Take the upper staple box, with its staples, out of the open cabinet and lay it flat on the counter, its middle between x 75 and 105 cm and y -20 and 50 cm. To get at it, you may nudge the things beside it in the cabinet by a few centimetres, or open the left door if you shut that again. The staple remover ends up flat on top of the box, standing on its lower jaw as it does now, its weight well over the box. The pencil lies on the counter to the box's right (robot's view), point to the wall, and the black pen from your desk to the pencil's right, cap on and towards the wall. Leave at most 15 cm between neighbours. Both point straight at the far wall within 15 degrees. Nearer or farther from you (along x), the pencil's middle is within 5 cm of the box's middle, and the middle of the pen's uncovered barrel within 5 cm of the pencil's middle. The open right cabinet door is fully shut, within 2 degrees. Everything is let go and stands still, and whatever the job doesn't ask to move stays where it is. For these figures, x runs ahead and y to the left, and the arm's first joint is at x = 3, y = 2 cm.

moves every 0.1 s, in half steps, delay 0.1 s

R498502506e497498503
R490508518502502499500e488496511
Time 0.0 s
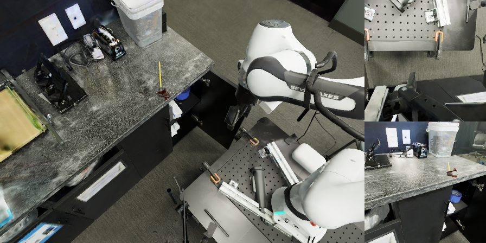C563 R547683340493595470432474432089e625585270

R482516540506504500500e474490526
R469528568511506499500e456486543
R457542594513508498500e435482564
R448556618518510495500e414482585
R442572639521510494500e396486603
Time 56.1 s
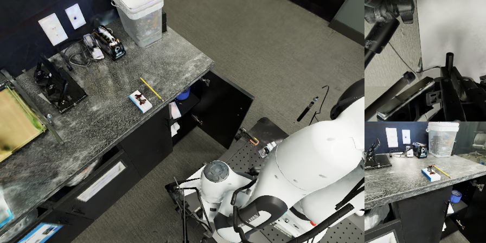C563 R527746275503598481576510564009e585585287

R507490511
R503492509
R501496504
hold
hold
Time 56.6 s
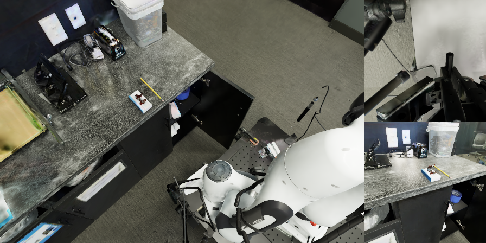C563 R529745277503599483576509565009e588584283

R497502495
R497502495
R497502495
R497502495
R497502495
R497502495
R497502495
R497502495
R497502497
R494500498
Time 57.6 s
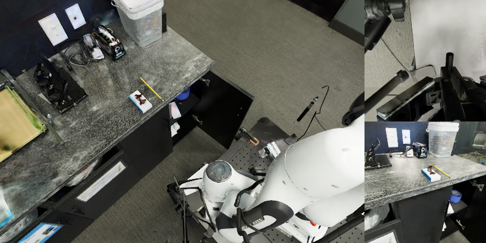C563 R529745277504598483576508565009e588584283

R494500498
R496500501
hold
hold
hold
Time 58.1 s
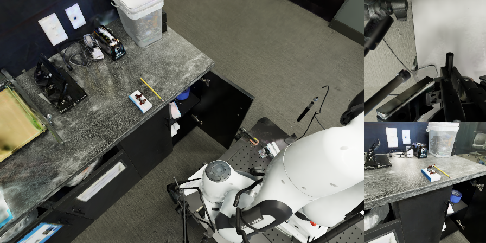C563 R528745276504598482576509565009e588584283

hold
R493494525500512500491
R486486548501524498491
R479478571501538498491
R476472587499546496491
R485474573499538496491
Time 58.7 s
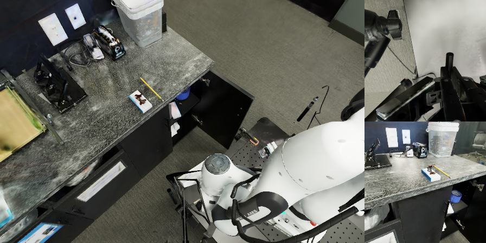C563 R526744282501598482582509556009e588584285

R484470575500540494491
R485468577500542494491
R489472564502536494491
R489470572502538492491
R490468576500540492491
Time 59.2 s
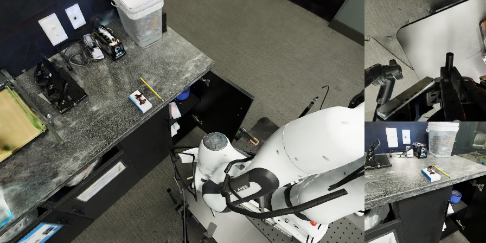C563 R521740296497598481594509534009e589584287

R493472565500534492491
R491470572500538492491
R489470578500540492491
R493474565500534492491
R491472571500538492491
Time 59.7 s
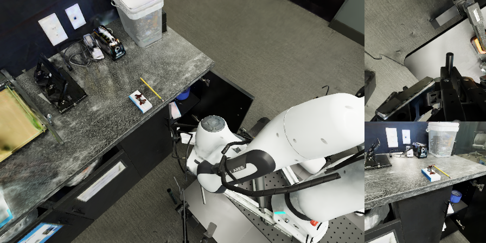C563 R517736309495598482599508511009e590584289

R490472574500542492491
R492478562498536493491
R490476568498538493491
R486476573496540493491
R490482560496534493491
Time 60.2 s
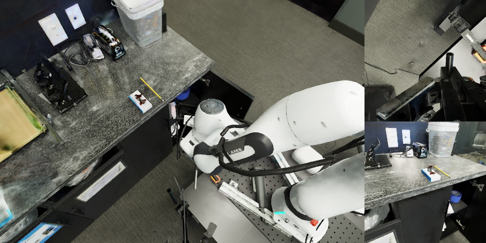C563 R514731322492598485599506488009e591584291

R486482567496538493491
R485482573496542493491
R487484559496536493491
R485484564496538493491
R481484570496544493491
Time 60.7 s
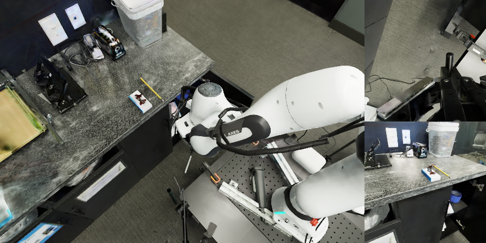C563 R510727335490599486594505465009e590585296

R487488557495534494491
R484490562495538494491
R481490570495544494491
R478490579495550494491
R475490584495554494491
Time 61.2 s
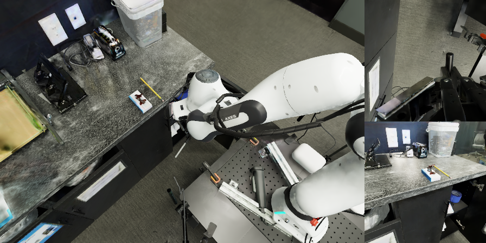C563 R506724348488599489582504443009e589586302

R474494586495556494491
R472496586493556494491
R471500583493556494491
R468502580495556496491
R466504578495556496491
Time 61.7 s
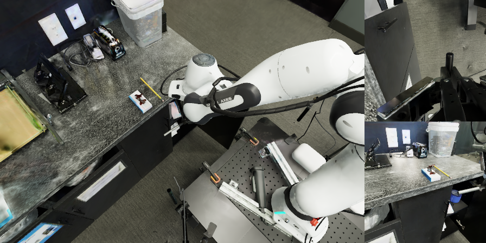C563 R501722365485599493558503418009e587589311

R466506573495556496491
R465508575495556496491
R465510575497556497491
R465510575497556497491
R465510575497556497491
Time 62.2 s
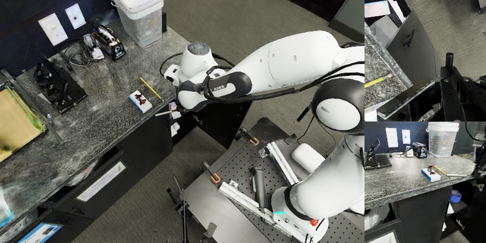C563 R495721379483599497526501403009e584594318

R464510577497556497491
R464512579497556497491
R466512580497556497491
R466514578497556495491
R466514578497556495491
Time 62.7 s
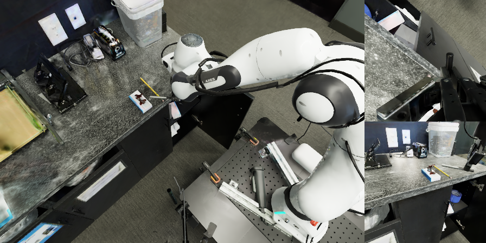C563 R489722394482598503491501400009e578599324

R466514578497556495491
R466514578497556495491
R468514578495556494491
R470516581495556494491
R469516583497556497491
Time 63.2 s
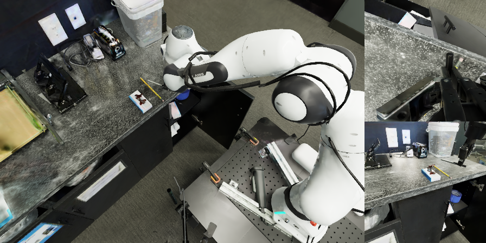C563 R483722407484598508458500409009e571606328

R470520579497554495491
R472526573497550495491
R475540562497542495491
R478552554497536495491
R484566539497524495491
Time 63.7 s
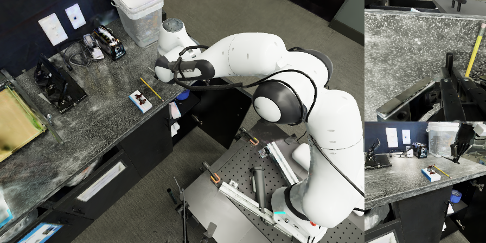C563 R478723420487598512433500426009e564615333

R489574530497516495491
R494568519497510495491
R498558514497508497491
R500542513499506498491
R501532511
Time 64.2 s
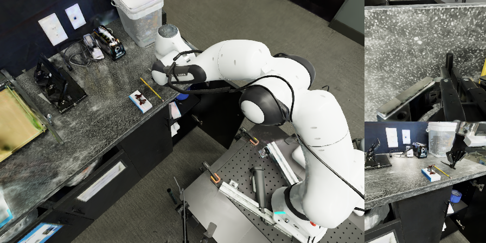C563 R475733424489599512428500431009e560623336

R502524509
R502522507
R503520505
R503520505
R505518506
